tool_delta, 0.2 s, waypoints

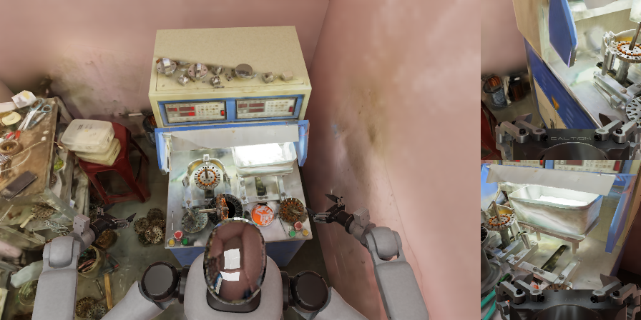R 314 1032 437, -49 53 69, 83 2 56, 101. L -440 1095 425, 33 60 73, 91 0 -41, 101. Camera 1263, 2 86 52, 100 -2 0

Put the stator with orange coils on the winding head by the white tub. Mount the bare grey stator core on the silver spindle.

R518485513504501496500 L500500500
